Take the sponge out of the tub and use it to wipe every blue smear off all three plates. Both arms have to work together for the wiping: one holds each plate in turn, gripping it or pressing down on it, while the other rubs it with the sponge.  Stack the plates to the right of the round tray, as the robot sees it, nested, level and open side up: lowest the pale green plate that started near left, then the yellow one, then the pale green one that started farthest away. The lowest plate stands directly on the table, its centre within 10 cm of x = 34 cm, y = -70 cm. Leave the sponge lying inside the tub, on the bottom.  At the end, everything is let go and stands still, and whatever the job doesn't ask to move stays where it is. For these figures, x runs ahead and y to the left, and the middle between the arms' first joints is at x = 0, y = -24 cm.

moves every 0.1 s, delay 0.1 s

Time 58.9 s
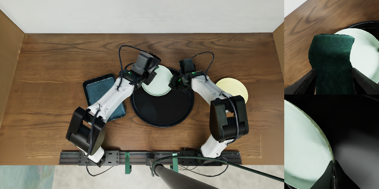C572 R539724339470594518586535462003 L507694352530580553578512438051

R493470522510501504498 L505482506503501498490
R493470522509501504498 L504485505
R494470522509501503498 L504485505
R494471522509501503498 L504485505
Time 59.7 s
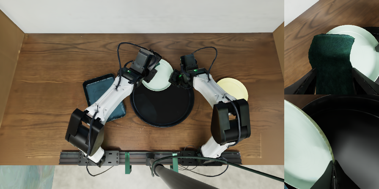C572 R538716344469591526585539465003 L508690353531578555578513438051

R498500502
R498500502
hold
hold
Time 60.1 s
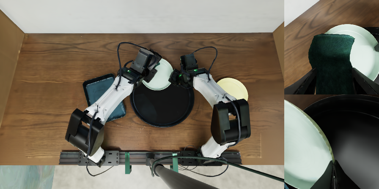C572 R537716345468591527585540465003 L508689353531578555578513438051

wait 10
R513499495499502500498 L489504496499495500490
R525498491498504500498 L479507492499490499490
R536496486497506500498 L468511487498486499490
R546494481497507499498 L460517484496482499490
R546494478497506499498 L457522485496480500490
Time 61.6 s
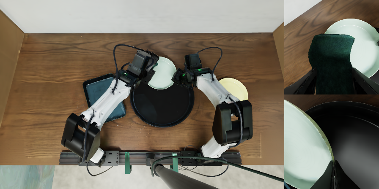C572 R545714344469591527582540459003 L502688350529577557582510444051

R544496477497505499498 L456523485496479500490
R544498475496504500498 L456523485496479500490
R543499475496504500498 L456522485496479500490
R543500475497503500498 L457522485497479500490
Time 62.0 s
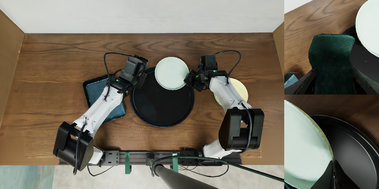C572 R558712341471592527579539452003 L492691346522578559590507457051

R542501475497503500498 L457522485497479500490
R542502474497502500498 L457523484497479500490
R529503478497501500498 L466520488497483500490
R528503478497500500498 L466520487497484501490
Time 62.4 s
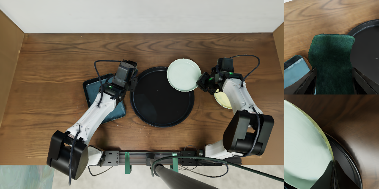C572 R573711337473592528575538446003 L482694342513578561596505473051

R531503476497501500498 L464521485496483501490
R539503475497502500498 L459523482496481501490
R529502479 L467520486497484501490
R528501480498501500498 L466522485496484501490
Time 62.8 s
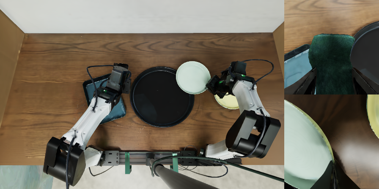C572 R584712332475593526572536441003 L473696339507579561599502486051

R531501480498501500498 L463523483496483501490
R539500480498503500498 L458524480495481501490
R530500486 L467521483496485501490
R530500488499501500498 L467522483495485501490
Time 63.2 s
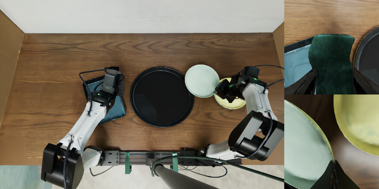C572 R596711327477594526569535437003 L463698335499580561600500502051

R532503484498501501498 L465524480495484501490
R540504482497503501498 L460526478494482501490
R530503485 L468523480495485502490
R529503486498500500498 L470525481495485502490
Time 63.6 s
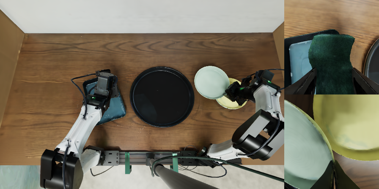C572 R608711324478594526566534433003 L454700332493581559599498515051

R532502485498501500498 L470528481494484501490
R540503482497503500498 L466531480494481501490
R530504485497502501498 L473527483495485501490
R530504485497501500498 L480528485496489502490
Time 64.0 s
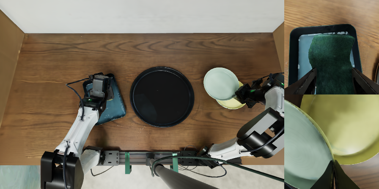C572 R619711321480594527563534430003 L447705329486583555596497528051

R532505482497501501498 L483530487497493503490
R539505480497503500498 L484534486496495503490
R531505483497502500498 L485532485494495503490
R521512486496500500498 L488536486494496503490
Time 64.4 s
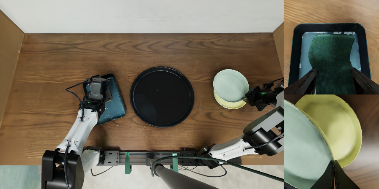C572 R629711318480594527560533427003 L445708328485581556595495531051

R515518487496500501498 L490539487494497503490
R514522486496500501498 L491542484493497503490
R512519487497500501498 L491537483492498503490
R508516490 L492533485493498503490
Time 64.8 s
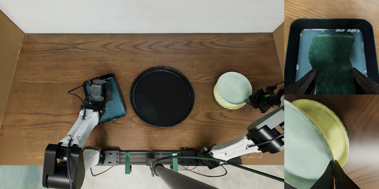C572 R633715316480595525558532426003 L444714329485581557595495532051

R504515492 L492531486494498503490
R501516491 L493532485493498503490
R498518489497500502498 L492531483493498503490
R496520488496500502498 L493530484493498503490
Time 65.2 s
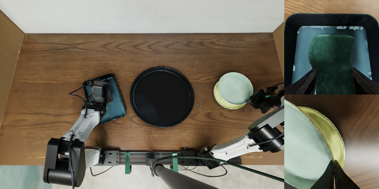C572 R636717317482595527560532426003 L444718329485581557594495532051

R494522486495500503498 L492529484493498503490
R493523485495500504498 L492529484493498503490
R493520485495500504498 L492526483493498503490
R493517486495500504498 L492523483493498503490
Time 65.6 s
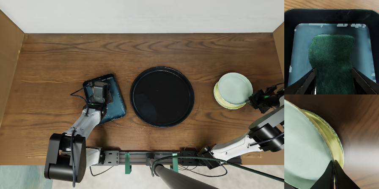C572 R637720317482595527560532427003 L444721329485581556594495532051

R494514486495500503498 L493521484494498503490
R494514486496500503498 L493521484494498503490
R494513486496500503498 L493521484494498503490
R493513486495500503498 L493521483494498503490
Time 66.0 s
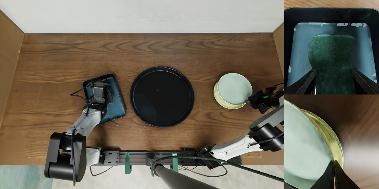C572 R636721317482595526560532426003 L444722328484582555594496533051

R495510488496500503498 L493516487495498503490
R497507492497500502498 L494507493498498502490
R498504495 L496502498
R498501498 L498501499
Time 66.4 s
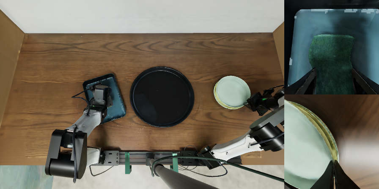C572 R636723314481595524559531425003 L443726325482584552594499534051

hold
hold
hold
hold
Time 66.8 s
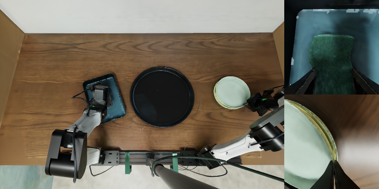C572 R635723314480595524559531425003 L442726325481583552594500534051

hold
R500500500500500500527 L500500500500500500534
R500500500500500500527 L500500500500500500534
R500500500500500500517 L500500500500500500526
hold
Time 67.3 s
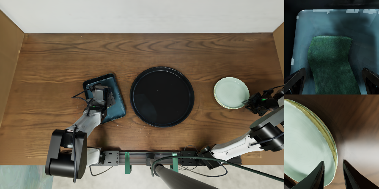C572 R635723314480595523559531425028 L442726325481583552594500534084

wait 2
R502491498 L502492494
R503482496 L504483488
R509468494 L508468482
R518454496504500495500 L511457482504500499500
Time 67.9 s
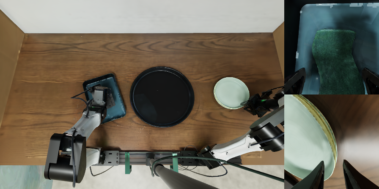C572 R632722310474595519557531424028 L442723320481586548594502535084

R524444498506500493500 L513451482505500499500
R524440498506499492500 L513447485506499499500
R520454502506499492500 L510456499508499499500
R515470505506499492500 L507468510509498498500
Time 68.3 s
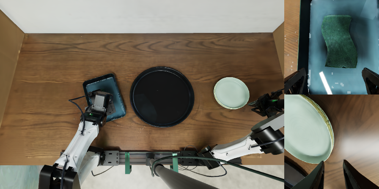C572 R636710308474595519556531423028 L445714311480586546594503533084

R509481505505499494500 L504482509506499499500
R507483505504499494500 L504486507504500499500
R507483505504499495500 L504486507504500499500
R507483505504500495500 L504486507504500499500
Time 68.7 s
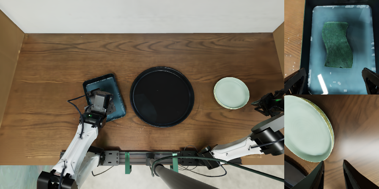C572 R638708308476595521557531424028 L445711311480585549594502535084

R507485504504500495500 L504487507504500499500
R505489503503500496500 L502491505
R503495502 L501496502
hold
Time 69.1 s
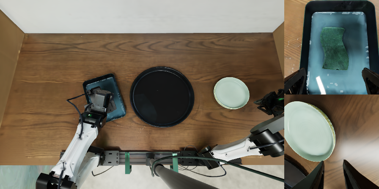C572 R639704309480595523559531425028 L446708313481584552594500535084

hold
hold
hold
hold
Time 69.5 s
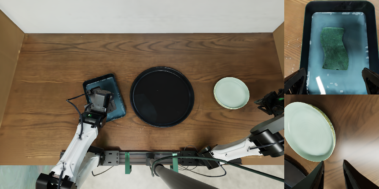C572 R639704309480595523559531425028 L446708313481584552594500535084

hold
hold
hold
hold
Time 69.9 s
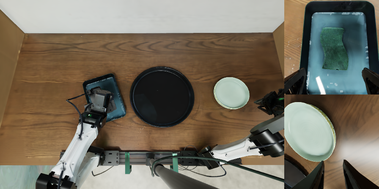C572 R639704309480595523559531425028 L446708313481583552594500535084

hold
hold
hold
hold
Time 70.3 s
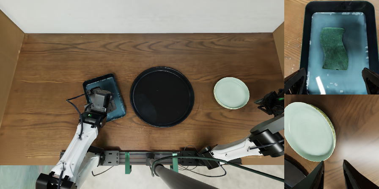C572 R639704309480595523559531425028 L446708313481583552594500535084

done
